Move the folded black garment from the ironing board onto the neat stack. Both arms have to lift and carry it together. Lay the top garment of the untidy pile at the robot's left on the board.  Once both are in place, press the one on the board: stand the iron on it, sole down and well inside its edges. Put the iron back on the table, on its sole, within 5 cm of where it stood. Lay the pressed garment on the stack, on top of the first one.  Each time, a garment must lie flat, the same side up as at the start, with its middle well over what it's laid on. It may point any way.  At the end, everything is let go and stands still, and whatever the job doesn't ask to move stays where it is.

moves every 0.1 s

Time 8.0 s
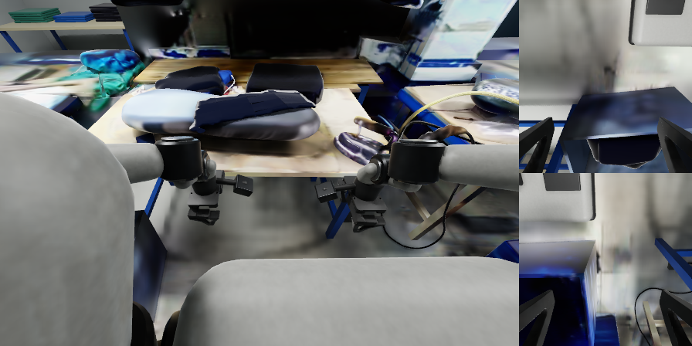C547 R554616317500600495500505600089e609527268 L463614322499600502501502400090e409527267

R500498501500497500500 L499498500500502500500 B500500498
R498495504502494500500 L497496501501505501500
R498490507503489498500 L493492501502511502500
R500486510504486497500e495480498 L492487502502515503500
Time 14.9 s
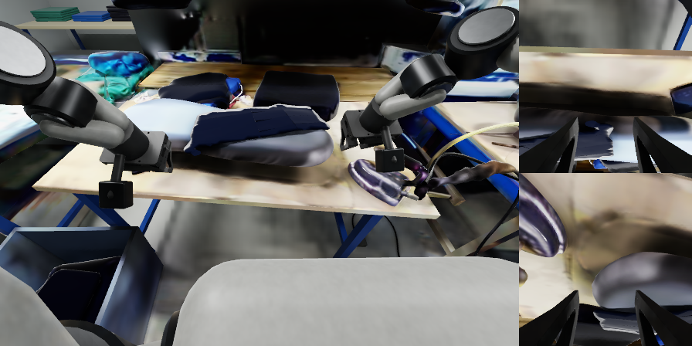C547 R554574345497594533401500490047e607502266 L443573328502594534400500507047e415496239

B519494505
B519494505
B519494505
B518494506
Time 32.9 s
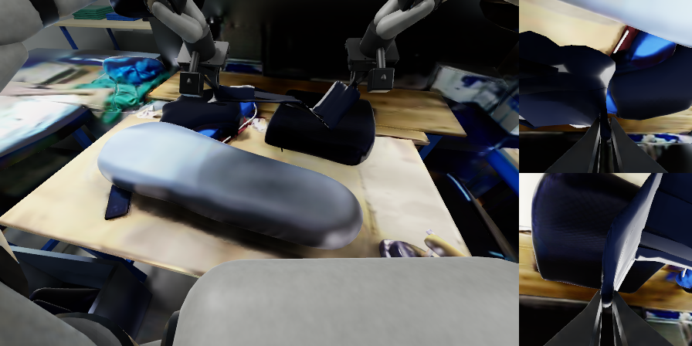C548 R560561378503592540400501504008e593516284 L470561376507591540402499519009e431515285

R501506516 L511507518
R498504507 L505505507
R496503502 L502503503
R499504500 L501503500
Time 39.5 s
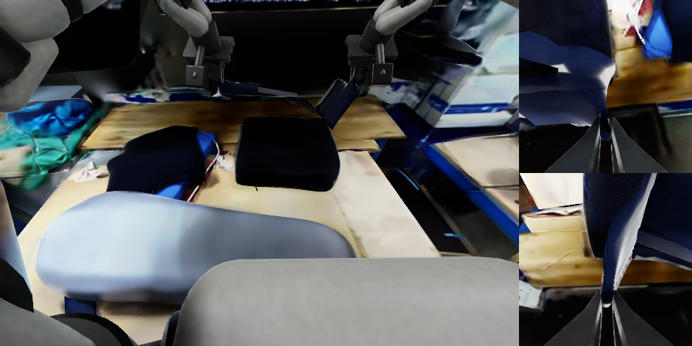C547 R562557379501592539400500502008e592513286 L474557377507591540402500519009e438512286

B515510481
B515510481
B515510481
B516509481
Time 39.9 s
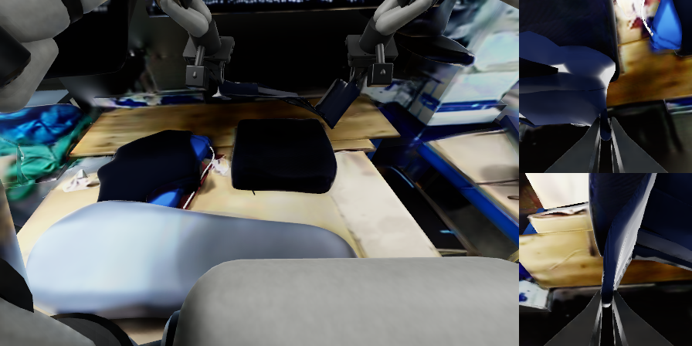C547 R565554386502592539400500503008e594509292 L476553384508591540402500519009e440508293

B516509481
B511507487
B507505492
hold
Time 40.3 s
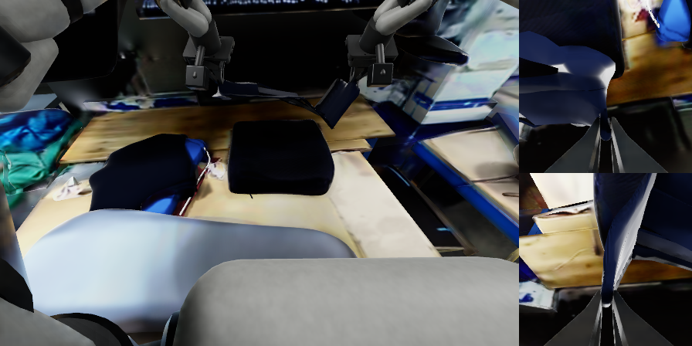C547 R563555387501592539400500502008e594511294 L474555383507591540402500518009e439510293

hold
hold
hold
R500506503 L500506503
R501513506 L500513505
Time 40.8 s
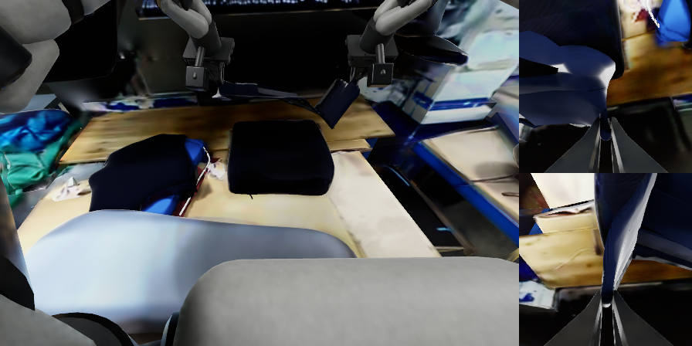C547 R563556387502592540400501502008e593512294 L474556384506592540402499518009e439511293

R502528514501500500493 L499529512
R502543519 L500539517
R502554520499499501493 L500550518
R500556520 L500553518
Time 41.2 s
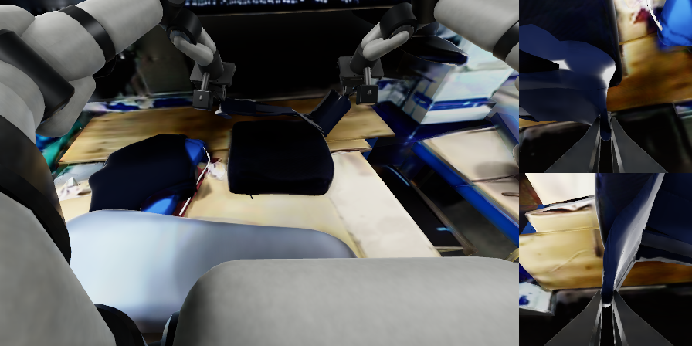C547 R564568394502591541400502501008e593520299 L473569389506591540402498518009e439520297

R503554515 L500550514499499498493e505526510
R502552509 L500547510e503522506
R502548504 L497543505
R504545502 L496541502
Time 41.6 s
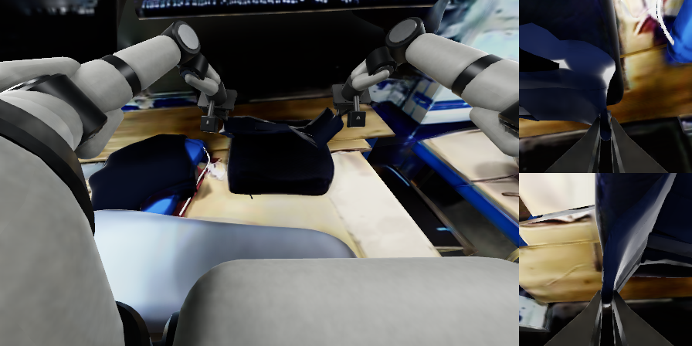C547 R566588398502591541400502500008e591532303 L472589393506592540402499517009e441531301

R506544500 L494541500
R505542500 L494539499
R505537500 L492535499
R506534500 L492532498
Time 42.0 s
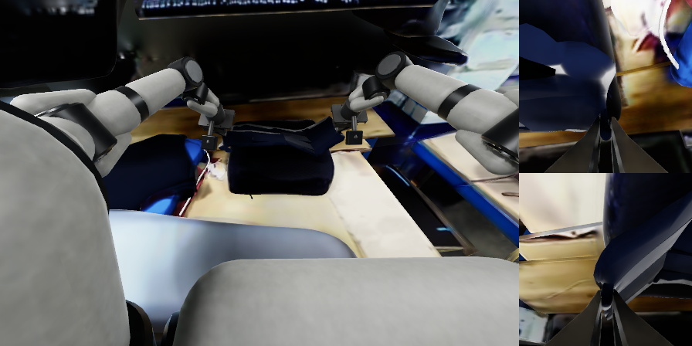C547 R571605399503591541400503501008e592541302 L468606393506592540402499517009e439539300

R504529500 L492525499
R503526499 L492522499
R501520499 L493517500
R500517500 L495514500
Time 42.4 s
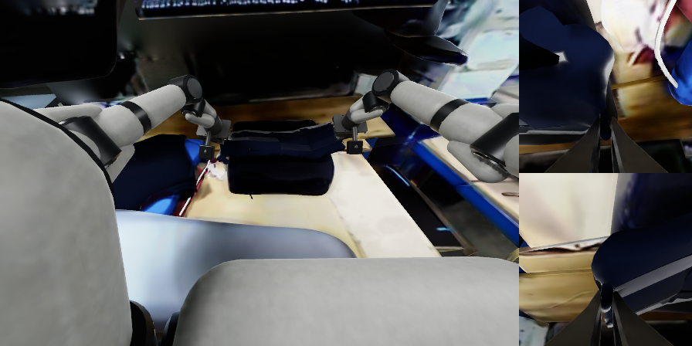C547 R574613399502592540400502501008e591545303 L465614393507592540402499517009e439543300

R500513500 L497510501
R499509500 L499507500
R499505500 L501503500
R499503500
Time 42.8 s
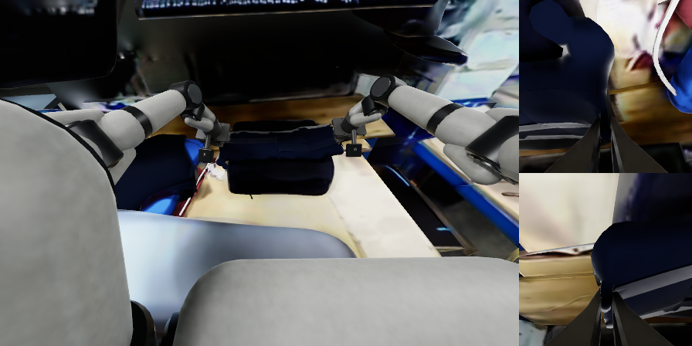C547 R574616399502592540400502500008e590546303 L464616393507592539401500517009e439544300

R499502500
R499502500
R499503500
R499503500
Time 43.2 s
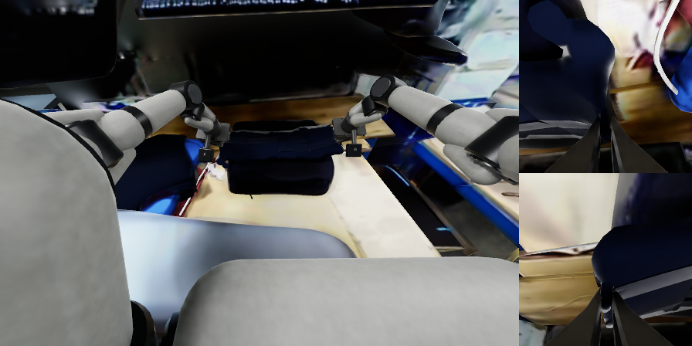C547 R574616399501592540400501500008e590546303 L464616393507591540402500518009e439544300

R499502499
hold
hold
hold
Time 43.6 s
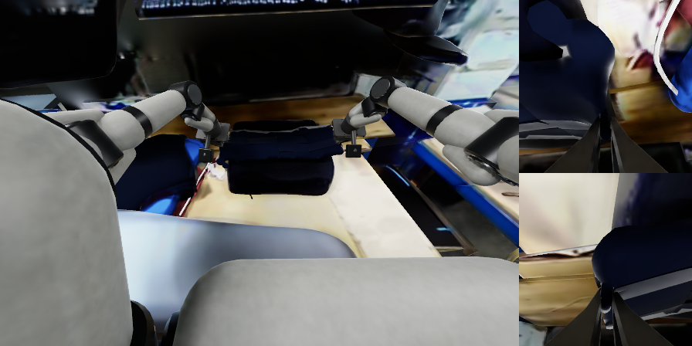C547 R574617399501592540400501500008e590546303 L464616393507591540402500517009e439544300

R500500500500499500540 L500500500500500500540
R500499500500499500540 L500499500500500500540
R499499500500500500534 L500499500500500500534
R500499500500500500513 L500500500500500500513
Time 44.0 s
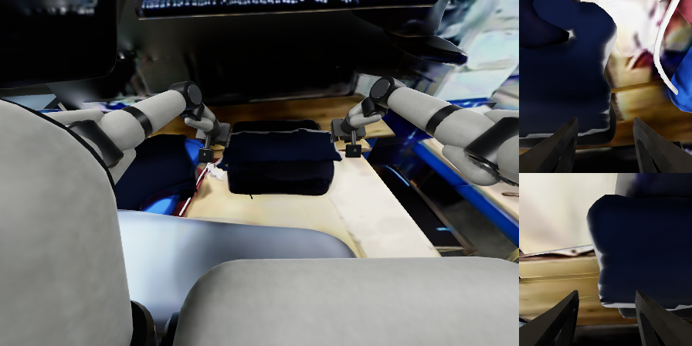C547 R573617399500592540400501500047e590546303 L464616393507591540402500517048e439545300

hold
hold
hold
hold
R499493500 L500493500
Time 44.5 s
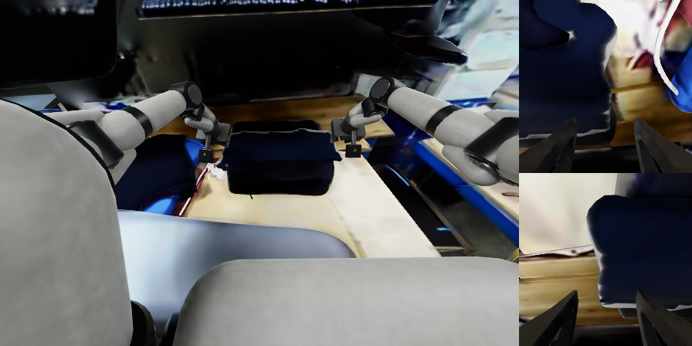C547 R573617399500592540400500500049e590546303 L464616393507591540402500517049e439544300

R499488500 L500488500
R493482497499502499500 L501482499499497500500
R485477494498503499500 L501476499498495501500
R472480491497503499500 L504480499497492501500
